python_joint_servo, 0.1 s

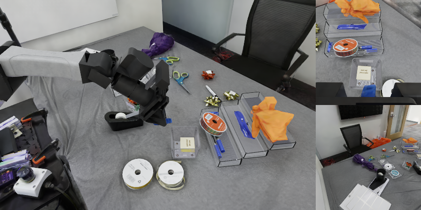R joints -36 142 134 -34 0 0, 509 -370 166, 59 -44 -68, -59 -81 0, 22. Camera 265 -733 624, 40 63 -67, 81 -58 -6
arm.servo_j([-0.628, 2.480, 2.335, -0.595, 0.002, -0.002])
arm.gripper.move(0.022)

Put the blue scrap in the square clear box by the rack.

arm.servo_j([-0.627, 2.504, 2.344, -0.586, -0.003, 0.003])
arm.gripper.move(0.012)
